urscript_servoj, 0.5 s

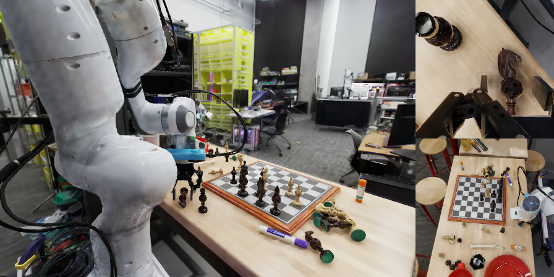R joints 22 -15 13 -162 0 133 -16, 251 154 16, -19 -20 -96, -75 66 1, 52. Camera -103 -384 399, 64 73 -26, 75 -66 0
servoj([0.3783, -0.2677, 0.2212, -2.8211, 0.0034, 2.3184, -0.2720])
rq_move(97)

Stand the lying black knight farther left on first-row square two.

servoj([0.3786, -0.2703, 0.2307, -2.8199, -0.0044, 2.3167, -0.2567])
rq_move(218)
